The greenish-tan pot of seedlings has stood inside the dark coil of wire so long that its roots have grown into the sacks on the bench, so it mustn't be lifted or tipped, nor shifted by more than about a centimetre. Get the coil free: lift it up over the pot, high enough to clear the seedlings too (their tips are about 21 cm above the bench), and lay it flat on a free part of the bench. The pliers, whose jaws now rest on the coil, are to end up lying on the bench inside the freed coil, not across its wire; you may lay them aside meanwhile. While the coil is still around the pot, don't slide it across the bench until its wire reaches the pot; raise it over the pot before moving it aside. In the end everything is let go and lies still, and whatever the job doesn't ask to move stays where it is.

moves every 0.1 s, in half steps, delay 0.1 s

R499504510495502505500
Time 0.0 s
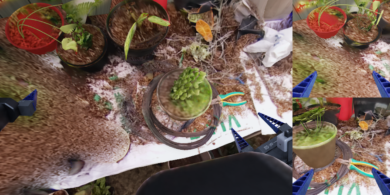C569 R578663298454527585588500548104e621600185 L413633309504558581600498497104e409634209

R500508518490504511500
R497518538479506519494
R497528554470510526494
R494528560466514526492
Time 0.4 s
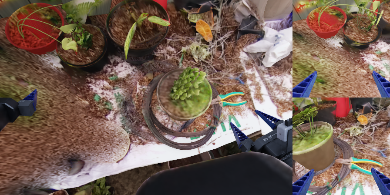C569 R578667305455533583589520541099e627601194 L413633309504558581600498497104e409634209

R494528556462518523495
R493526552461520519493
R491522549461522517495
R492520543462524513493
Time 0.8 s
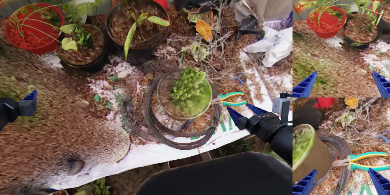C569 R578673316462551577589543516090e635601213 L413633309504558581600498497104e409634209

R493518539462526509495
R491516533463528505494
R492514531463530503500
R492512527465532503494
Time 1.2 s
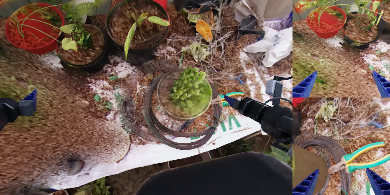C569 R578678322475571566586547482083e638602232 L413633309504558581600498497104e409634209

R497512524465534501500
R497510520468536500495
R497506520470536498500
R494508515470538498500
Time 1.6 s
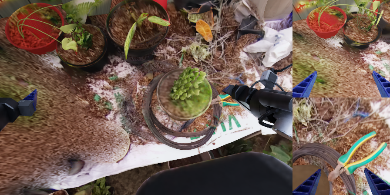C569 R578682325491586550577538448077e634607249 L413633309504558581600498497104e409634209

R494506515472540496500
R494506511474542498500
R495506507474542498500
R497506504474544496500
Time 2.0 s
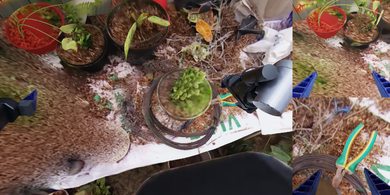C569 R578683326506595531557523421077e625615263 L413633309504558581600498497104e409634209

R495506503476544497500
R496506501478544497500
R498504498480544497500e465490546
R498502498484536498500e479478537
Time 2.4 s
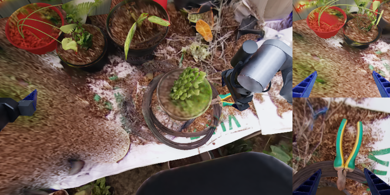C569 R577685325515598511527507404077e616618273 L413633309504558581600498497104e409634209

R504502501488528496500
R502502498492520497500
R498502498494512499500
Re503476510
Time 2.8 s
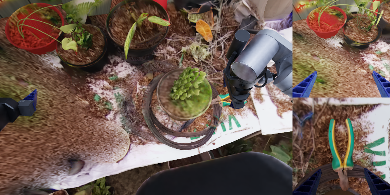C569 R577685325518598502512500401077e613615278 L413633309504558581600498497104e409634209

Re507476507
R506498503
hold
hold
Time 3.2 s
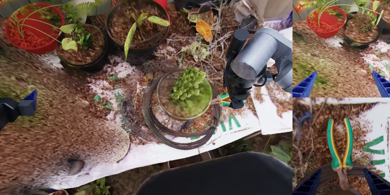C569 R577685325518598502512500401077e613613279 L413633309504558581600498497104e409634209

hold
hold
R500524502502496500495
R501544506502494500495
R504552499
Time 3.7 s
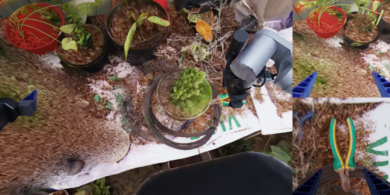C569 R577689326518598503514501401072e613614278 L413633309504558581600498497104e409634209

R506546501500498500500e498502500
R506538499e500498500
R510528499
R506518501500500498489
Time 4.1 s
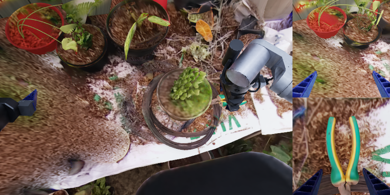C569 R578697326517598504515501401072e613616278 L413633309504558581600498497104e409634209

R502512498498500500489
R498506500498500500460
R498502500500500500460
R498500502502500500460
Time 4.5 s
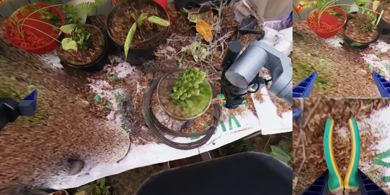C569 R579698326518598503515500401048e612617278 L413633309504558581600498497104e409634209

R498500502502500500460
R498500500500500500460
R498500500500500500460
hold
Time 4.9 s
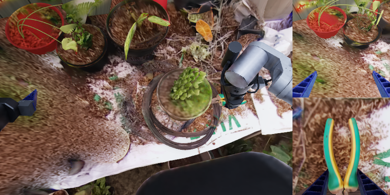C569 R578698326518598503515501401048e613616278 L413633309504558581600498497104e409634209

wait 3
R504488501
R506476501
R522452505
R529436506
R527410508502488498490
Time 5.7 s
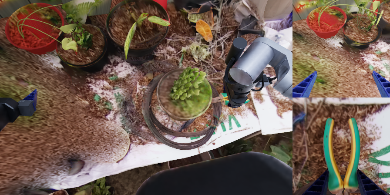C569 R582691326518598503515500401048e615611278 L413633309504558581600498497104e409634209

R516390504504478499490
R497376506506466499490e522422503
R482374501506456499490e513418506
R460380498506452497490
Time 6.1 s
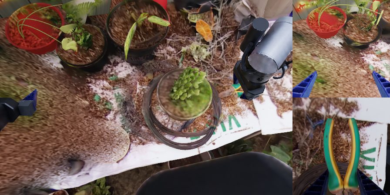C569 R581667325517598509538502407048e618600279 L413633309504558581600498497104e409634209

R444386494506452497490
R422398495506452499490
R410410496506452499490e456456538
R396428490506452499490e446456543
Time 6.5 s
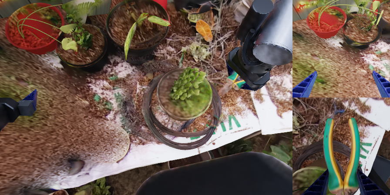C569 R566647324513598517568504426048e612591285 L413633309504558581600498497104e409634209

R394438489506454499490
R383456484504452499490
R381468485506452499490
R379486485506452497490
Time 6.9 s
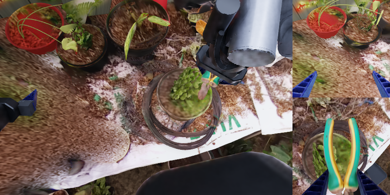C569 R542637320507597525589505455048e597585294 L413633309504558581600498497104e409634209

R379494485506454497490e413476528
R379510481504454499490e416476521
R383518484504454499490
R387534482505454497490
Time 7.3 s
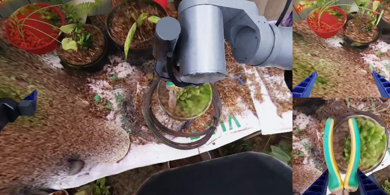C569 R516639317498596529599505488048e579583299 L413633309504558581600498497104e409634209

R387544482505454497490
R394556481505454497490e425502500
R400564482504454499490e432504495
R409574483506456497490
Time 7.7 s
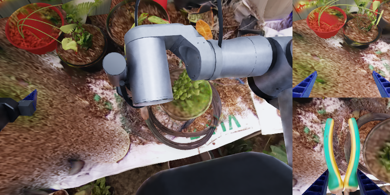C569 R492650313489595530597504524048e562587299 L413633309504558581600498497104e409634209

R412582482505456497490
R422592481502456498490
R430596484502460498490
R438604481503472496490
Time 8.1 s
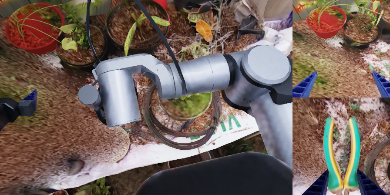C569 R474669308480594528584501555048e549595296 L413633309504558581600498497104e409634209

R442608482502482498490
R460604486500492498490
R473596492
R488572500
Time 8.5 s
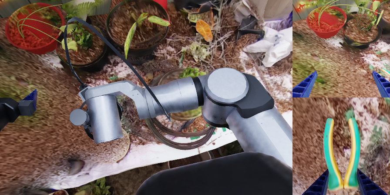C569 R464690304478594527579500562048e540605291 L413633309504558581600498497104e409634209

R500552502
R503536506
R502530502
R501520504
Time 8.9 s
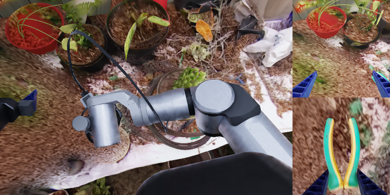C569 R463698304479594527579500561048e537610288 L413633309504558581600498497104e409634209

R503512505
R501506504
R502502502
hold
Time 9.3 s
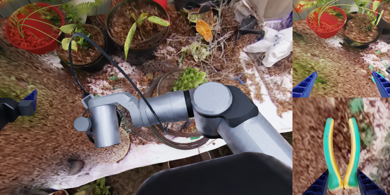C569 R463700304479594527579500561048e537611287 L413633309504558581600498497104e409634209

hold
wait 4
R502500502500500500521
R500500502500500500521
R500500500500500500518
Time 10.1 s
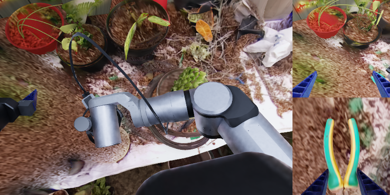C569 R464700305479594527579500561065e537611288 L413633309504558581600498497104e409634209

hold
hold
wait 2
R500488500
R500476500
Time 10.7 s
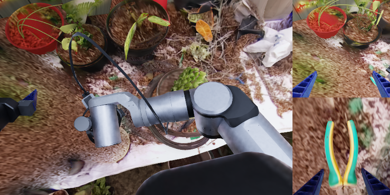C569 R464699304479594527579500561068e538610288 L413633309504558581600498497104e409634209

R502444502 L504502501
R506422503 L506504499
R523402505501500504500 L516508498496500497500
R546394506499502504500 L522512499495498495500
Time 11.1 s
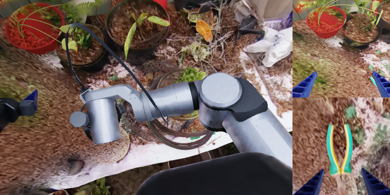C569 R466685305479594527580500560068e543603292 L415634309504559580600497498104e409634209

R561392509499506506500 L533516498492498497493
R564390507499510508500 L541520498490498497493e491488505
R574396506499512508500 L551524499491498495490e489486509
R576398507499512508500e587468516 L553526499489498494494
